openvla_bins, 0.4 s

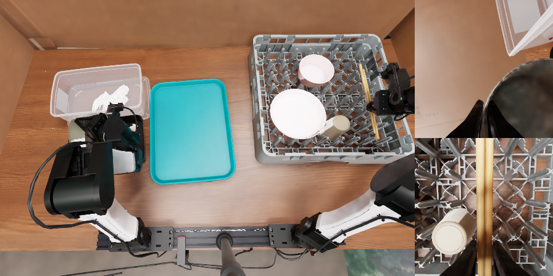R 508 -94 678, 0 4 100, 100 0 0, 13. L -400 -50 692, -94 -32 14, -5 53 84, 7. Camera 792, -1 -33 -95

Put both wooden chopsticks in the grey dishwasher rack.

134 133 145 115 127 129 0 128 128 128 128 128 128 0
